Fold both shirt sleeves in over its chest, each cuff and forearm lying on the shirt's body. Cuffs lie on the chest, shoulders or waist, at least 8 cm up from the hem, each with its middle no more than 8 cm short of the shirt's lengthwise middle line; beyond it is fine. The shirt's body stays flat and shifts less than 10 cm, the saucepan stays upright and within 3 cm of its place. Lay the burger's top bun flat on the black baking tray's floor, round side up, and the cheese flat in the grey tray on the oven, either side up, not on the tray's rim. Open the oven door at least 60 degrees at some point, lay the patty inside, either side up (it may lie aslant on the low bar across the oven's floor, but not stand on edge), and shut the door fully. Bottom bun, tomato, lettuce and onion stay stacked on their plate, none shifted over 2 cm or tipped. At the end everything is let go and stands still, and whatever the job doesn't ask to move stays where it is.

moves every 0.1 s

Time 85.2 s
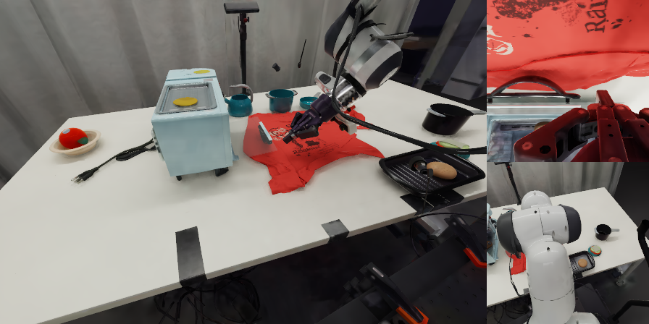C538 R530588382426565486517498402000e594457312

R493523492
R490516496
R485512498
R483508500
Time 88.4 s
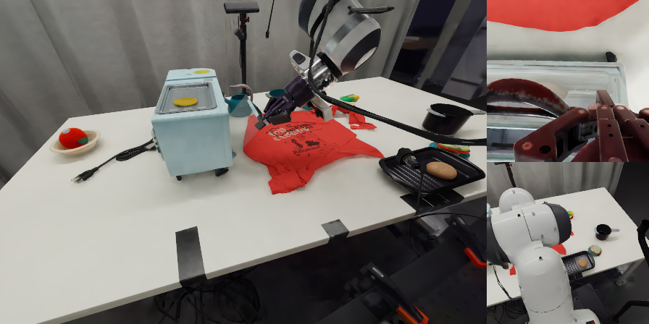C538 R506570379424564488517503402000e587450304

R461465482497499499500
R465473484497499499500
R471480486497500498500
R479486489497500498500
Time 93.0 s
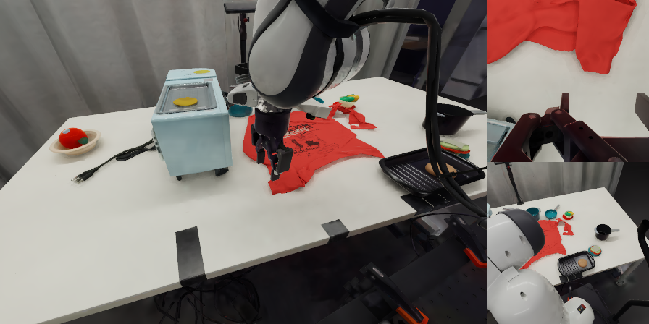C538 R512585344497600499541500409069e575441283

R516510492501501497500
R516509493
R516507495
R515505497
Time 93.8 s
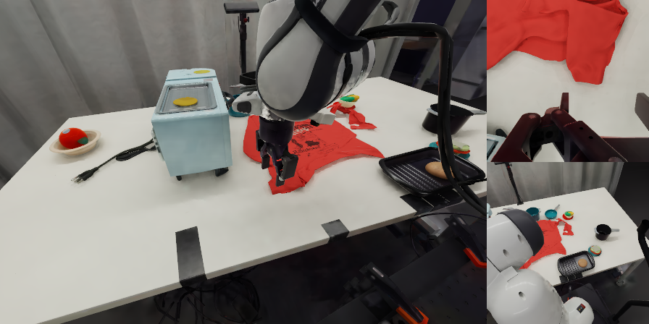C538 R516588343500600500540500408069e574442283

R504499498
R501497498
R500496499
R500496500
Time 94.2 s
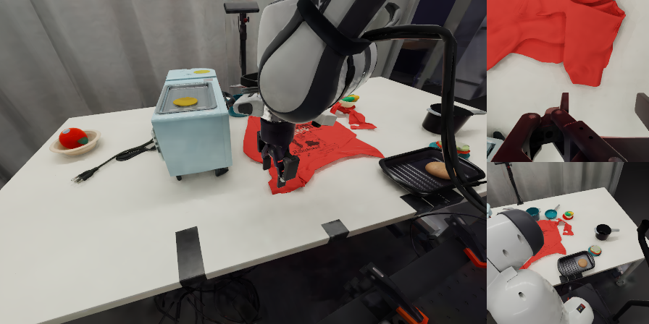C538 R516589342500600500540500408069e574442283

R501497500
R501498500
hold
hold
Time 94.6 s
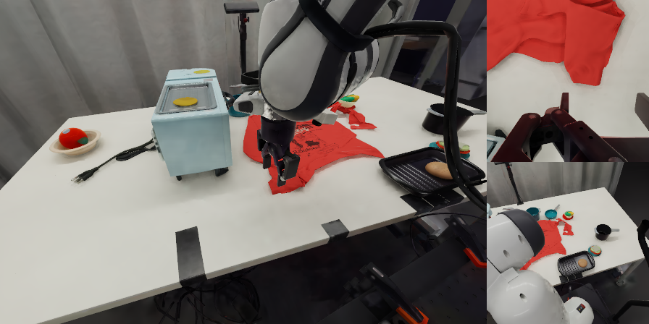C538 R517588342500600500540500408069e575441282

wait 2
R503509509
R505516517
R505519518
R502525516
R497528513
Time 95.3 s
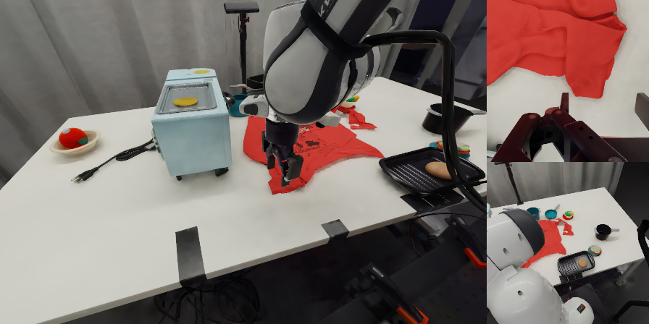C538 R520591344500600500538500408069e574442284

R494529511
R493523511
R493521511
R493518511
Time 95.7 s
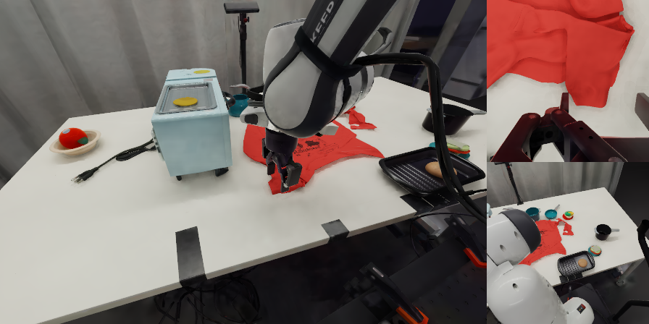C538 R520596344501600500538500408069e572445287

R493518510
R493518510
R493518509
R493519509
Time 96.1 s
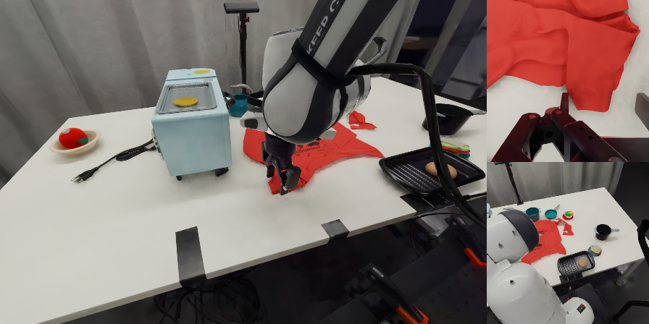C538 R520599345501600500538500408069e570446288

R493516509
R493513509
R493511509
R493509509
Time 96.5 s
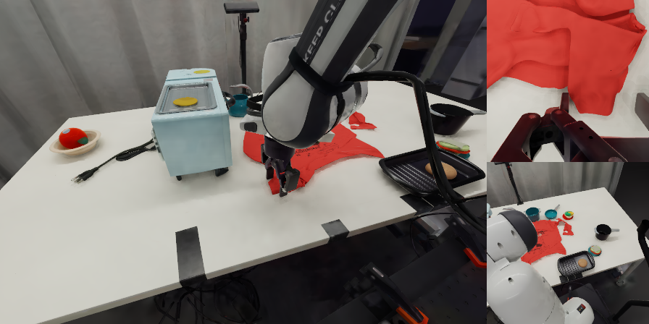C538 R519601345501600500539500408069e569448290

R495508508
R496506505
R498504503
R498501500
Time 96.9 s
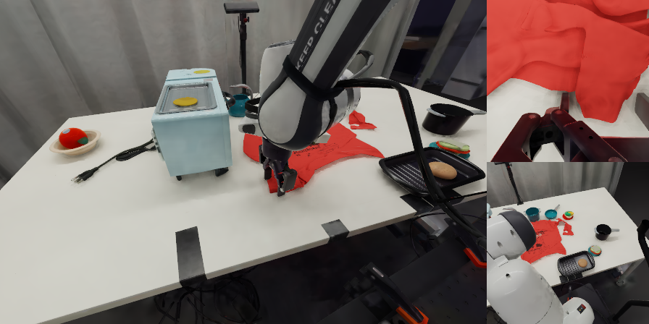C538 R518603347501600500541500409069e568450292

R499499498
R499498497
R499498497
R500498497
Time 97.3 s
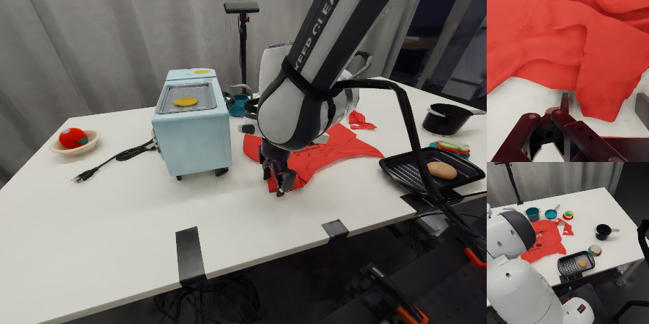C538 R518603347500600500540500409069e567450292

R501498498
R501498499
R501498499
R501498499
R501498499
R501498499
R501498499
R501498498
R501498498
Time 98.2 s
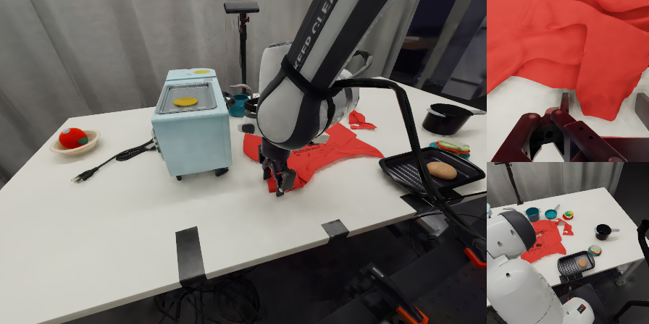C538 R517603347500600500540500408069e568450292

R501499498
R502499498
R502500498
R502500498
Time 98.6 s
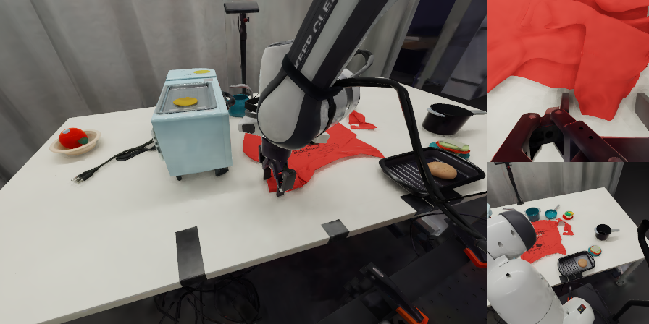C538 R518602347500600500540500408069e568449292

hold
R500499500500500500494
R500498500500500500494
R500498500500500500487
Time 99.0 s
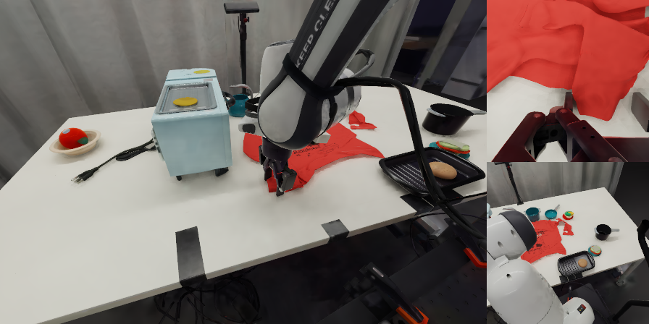C538 R518602347500600500540500408063e568449291

R500498500500500500492
R500499500500500500485
R500499500500500500486
R500500500500500500486
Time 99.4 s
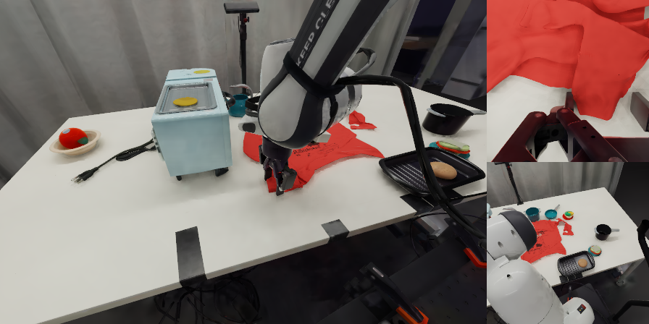C538 R518602347500600500540500408062e568449291

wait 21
R503487502
R505473504
R511461509
R518453512
